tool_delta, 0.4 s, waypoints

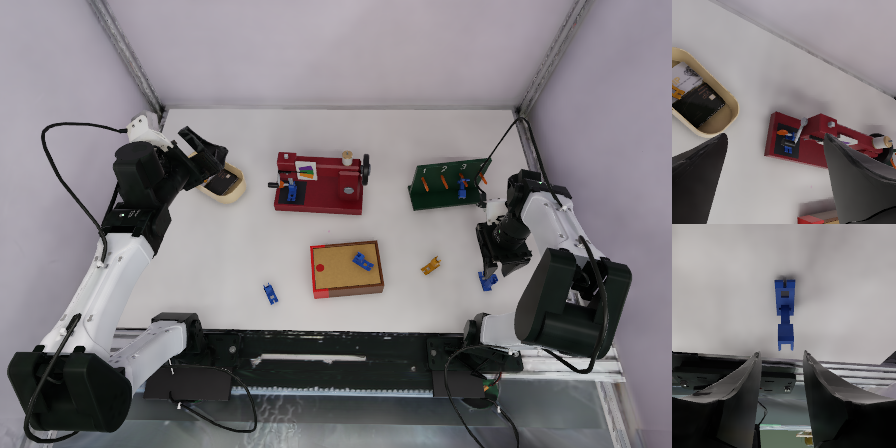R 350 790 315, 0 100 1, 99 0 12, 32. L -285 616 497, 11 30 95, 86 -51 6, 82. Camera 874, -1 88 48, 100 1 0

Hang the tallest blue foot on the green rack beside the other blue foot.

R494501532500498500501 L500500500
